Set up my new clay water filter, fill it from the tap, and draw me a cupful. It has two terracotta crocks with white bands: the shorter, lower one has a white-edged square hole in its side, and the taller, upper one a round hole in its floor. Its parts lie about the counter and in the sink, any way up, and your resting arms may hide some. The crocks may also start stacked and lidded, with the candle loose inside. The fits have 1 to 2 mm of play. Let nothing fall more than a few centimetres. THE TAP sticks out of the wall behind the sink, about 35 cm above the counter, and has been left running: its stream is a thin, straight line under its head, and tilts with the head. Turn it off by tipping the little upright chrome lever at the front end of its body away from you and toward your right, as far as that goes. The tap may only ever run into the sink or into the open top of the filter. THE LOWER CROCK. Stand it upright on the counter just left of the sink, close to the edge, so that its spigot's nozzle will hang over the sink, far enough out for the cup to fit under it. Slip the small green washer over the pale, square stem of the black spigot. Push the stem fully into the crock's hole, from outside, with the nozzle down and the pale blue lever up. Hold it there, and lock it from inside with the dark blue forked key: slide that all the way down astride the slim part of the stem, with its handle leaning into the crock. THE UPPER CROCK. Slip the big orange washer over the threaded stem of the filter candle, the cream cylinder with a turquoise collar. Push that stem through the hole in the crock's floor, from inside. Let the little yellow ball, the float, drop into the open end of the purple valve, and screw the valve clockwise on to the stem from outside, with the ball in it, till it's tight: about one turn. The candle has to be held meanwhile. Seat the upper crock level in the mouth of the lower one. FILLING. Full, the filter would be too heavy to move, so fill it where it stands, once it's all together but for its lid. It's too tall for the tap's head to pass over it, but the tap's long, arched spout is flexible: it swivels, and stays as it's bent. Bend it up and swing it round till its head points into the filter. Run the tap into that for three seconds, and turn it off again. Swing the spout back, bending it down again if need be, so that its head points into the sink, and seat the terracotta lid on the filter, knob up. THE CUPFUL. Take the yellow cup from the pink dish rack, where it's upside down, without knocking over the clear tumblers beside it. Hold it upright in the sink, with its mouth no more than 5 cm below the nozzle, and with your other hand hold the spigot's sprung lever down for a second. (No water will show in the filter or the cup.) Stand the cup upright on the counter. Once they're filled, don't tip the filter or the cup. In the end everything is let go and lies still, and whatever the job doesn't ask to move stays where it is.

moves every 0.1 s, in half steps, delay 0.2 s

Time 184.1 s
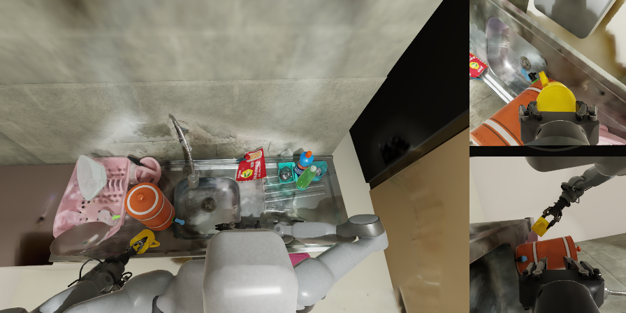C562 R483769303400495506506402517037e627713287 L403776290520577561426552458077e388634218

L610488547521532468490
L607488559524530468490
L603486569528528465490
L605484570533526464490
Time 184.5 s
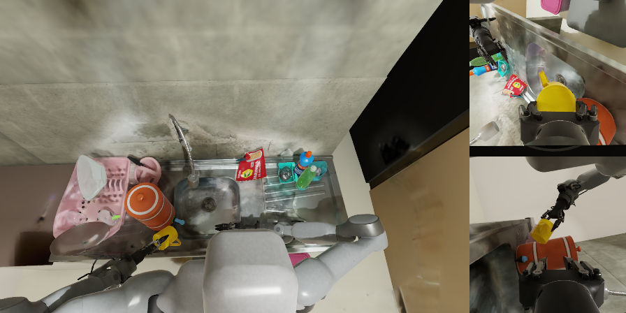C562 R483770303400495506506402517037e627714287 L429774295551560561434573484077e377645223

L596486562535522465490
L590488556535518465490e450646549
L558494539524510475490e471608541
L535502523514506485490
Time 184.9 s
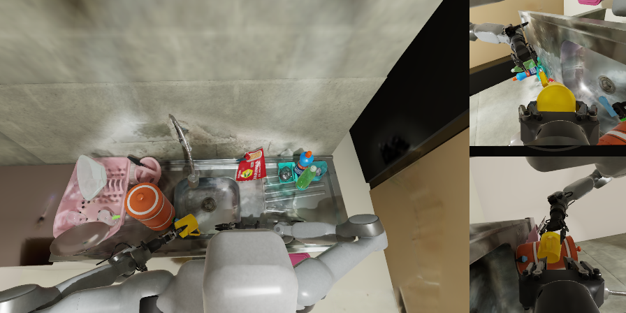C562 R483770303400495506506402517037e627714287 L451769308575528560456589513077e364671228

L512504512508502495490
L501502505
L495500501
L497502501
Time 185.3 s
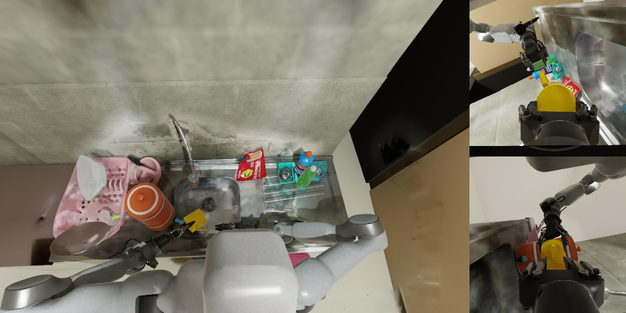C562 R483770303400495506506402517037e627714287 L458769312579514559466591523077e360685233

L496502502
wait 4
R496500500
R488500500
R473500498503496499500
R462498498504494498500
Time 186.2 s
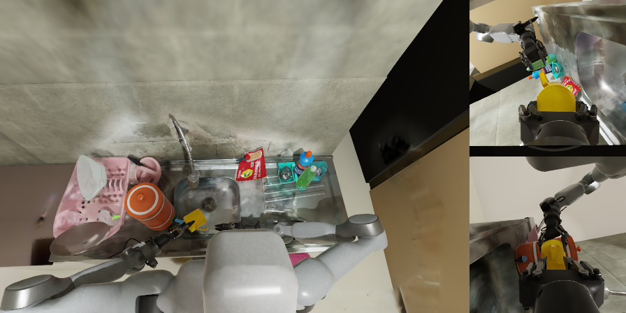C562 R482770303400495506506402517037e627714287 L458769312579514559466591524077e360685233

R453494500
R452492502503496502500
R455492497
R462496498
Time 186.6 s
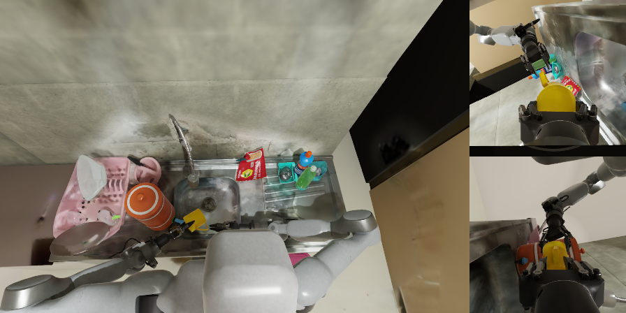C562 R475770303400496504504401516037e623716292 L458769312579514559466591524077e360685233

R473496498
R482496499
R491500499500500500469
R497500501500500500469
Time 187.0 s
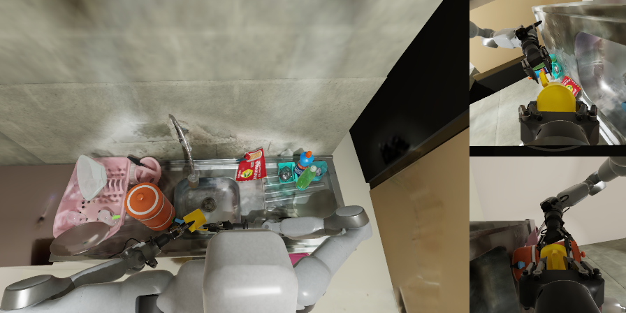C562 R469769303400495503505401515037e619719296 L458769312579514559466591524077e360685233

R499500502500500500479
R499498502500500500494
R499498502500500500494
R499498502500500500494
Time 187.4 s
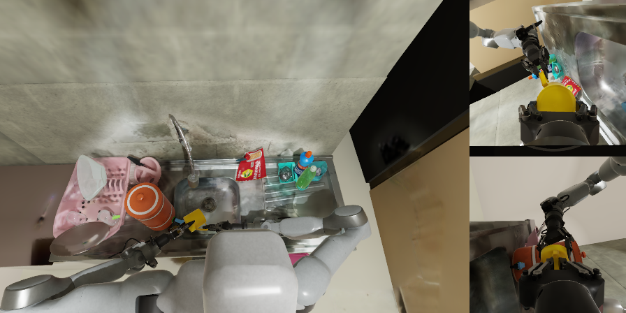C562 R468770303400496503505401516012e618719297 L458769312579514559466591524077e360685233

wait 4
L501500498500500500514
L501500498500500500514
L501500498500500500511
hold
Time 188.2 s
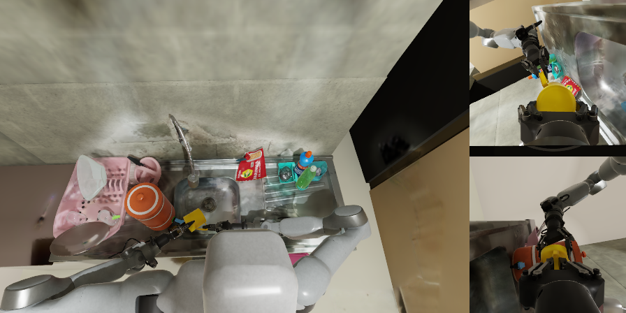C562 R468769303400496503505401516012e618719297 L458769312579514559466591524082e360685233

hold
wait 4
L493498496
L486498492
L470496480
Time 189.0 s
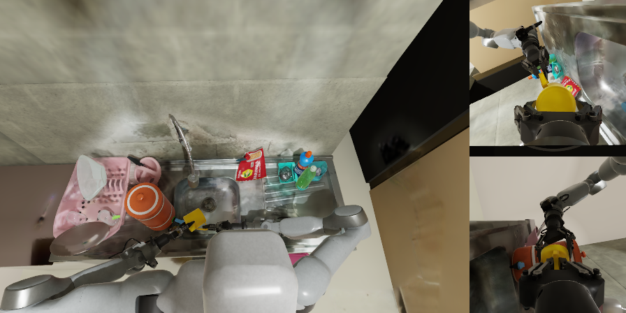C562 R468769303400496503505401516012e618719297 L458769312579514559466591524089e360684233

L456494469
R504508500507496497490 L441504467492496502491
R506516501516494493490 L432510469486492503491
R513538510533486484490 L430538489466480506460
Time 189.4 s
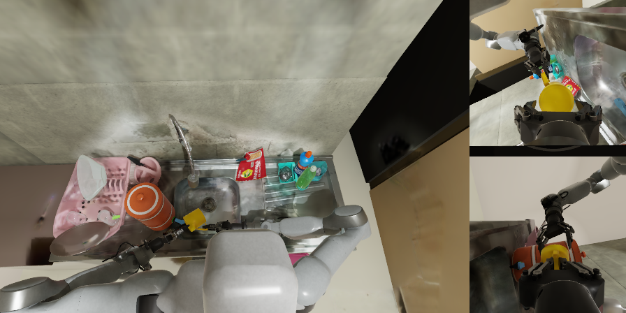C562 R468769303400496502504401515012e618719297 L451768307579515559466591523088e361679232

R517552515545480480490 L432566508449470507464
R515564525554476476490 L461574526448470506460
R513568524558474474490 L486574538452472506460
R506568529559474472490 L512560542460480504460e492526514
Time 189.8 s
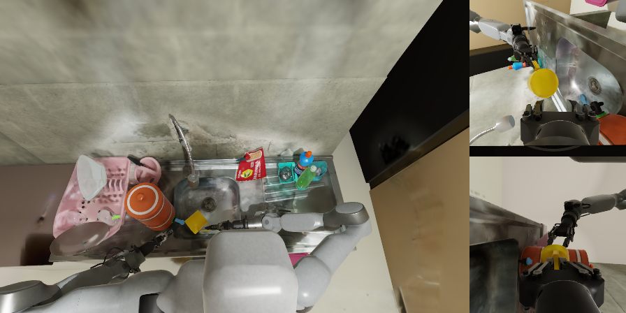C562 R470777304401508490493401489012e617715300 L437778306567536564460591491048e363670231

R499568532559472472490 L526548543468484502472e489538514
R491566534559472475490 L523532532479490499489
R486566536559472475490 L518514520489494498500
R478564533559470475490 L505504515
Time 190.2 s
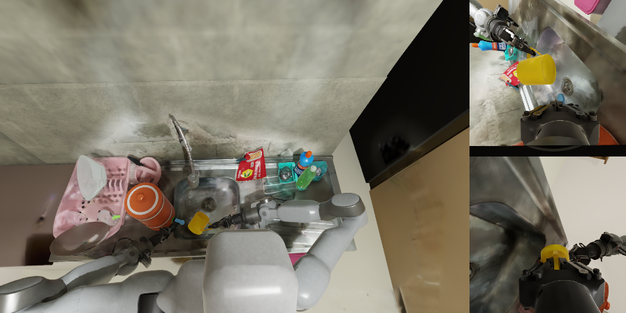C562 R472792309408534480481417447012e612710307 L438792313556557561460582460000e362674232

R471560534560470478490 L506496510
R465560528560470478490 L500496507
R463562520558468477490 L501496505
R459560510558466477490 L501496505
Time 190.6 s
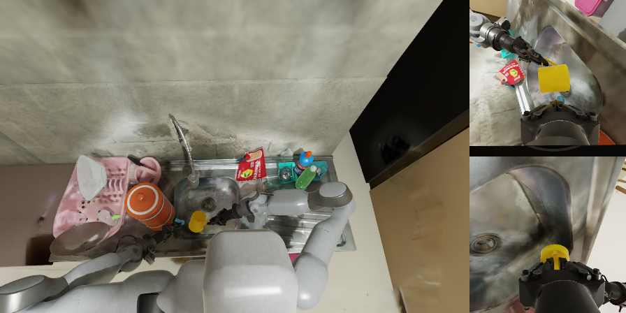C562 R468805316420558483483452414012e600705317 L439794315555559560461581456000e361677233

R455558508558466477490 L501496505
R448540497538476483490 L501498505
R441522490521484489490
R444510497511492493490
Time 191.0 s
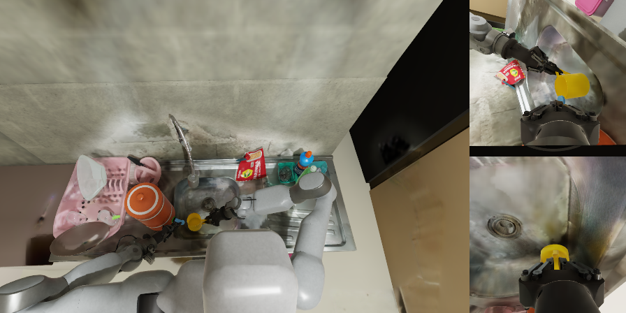C562 R461817320434575494499491400012e583702326 L439794315555559560461581456000e361677233

R442502496504496493490
R456500495
R469498498e484520500
R487502499e501520498
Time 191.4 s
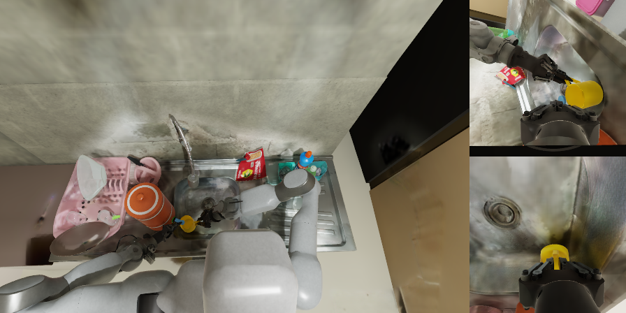C562 R451819319439579496504498400012e571703329 L439794316555558560461581456000e361677233

R493500500
hold
hold
hold
